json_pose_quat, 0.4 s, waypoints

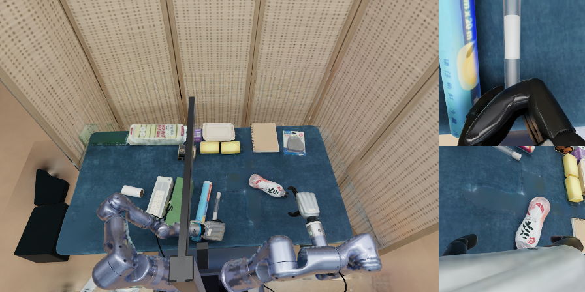R 307 -373 178, 39 53 -75, 89 -2 45, 97, tips -12 76 137, -18 158 142, -26 78 89, -36 77 70, -51 83 61. L 238 -25 12, 12 16 -98, -18 -97 -18, 21, tips 19 93 112, 41 114 138, 37 73 85, 46 78 65, 62 74 56. Camera -146 -46 1272, 57 -1 -82, -2 -100 0
{"right": {"position": [0.307, -0.373, 0.178], "rotation": [0.033, -0.621, -0.700, -0.350], "gripper": 0.097, "thumb": [-0.012, 0.076, 0.137], "index": [-0.018, 0.158, 0.142], "middle": [-0.026, 0.078, 0.089], "ring": [-0.036, 0.077, 0.070], "little": [-0.051, 0.083, 0.061]}, "left": {"position": [0.238, -0.025, 0.012], "rotation": [0.084, -0.991, 0.097, -0.050], "gripper": 0.021, "thumb": [0.019, 0.093, 0.112], "index": [0.041, 0.114, 0.138], "middle": [0.037, 0.073, 0.085], "ring": [0.046, 0.078, 0.065], "little": [0.062, 0.074, 0.056]}}

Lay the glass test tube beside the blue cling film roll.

{"left": {"position": [0.237, -0.026, 0.011], "rotation": [0.082, -0.991, 0.096, -0.049], "gripper": 0.034, "thumb": [0.020, 0.092, 0.114], "index": [0.042, 0.116, 0.138]}}
